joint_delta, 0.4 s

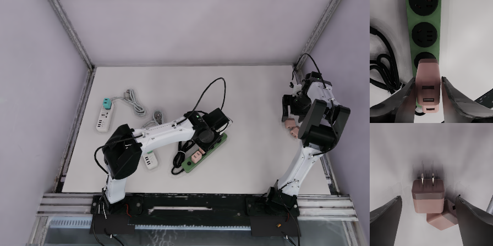R joints -22 122 94 -53 -3 -18, 387 -459 38, 18 -1 -98, -6 -100 0, 66. L joints -58 112 89 -47 -3 -10, 222 -49 90, 23 -27 -94, -74 -67 1, 26. Camera -152 10 945, 49 3 -87, 1 -100 -3

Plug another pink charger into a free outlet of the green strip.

R499507471527499499501 L498495484515501502474
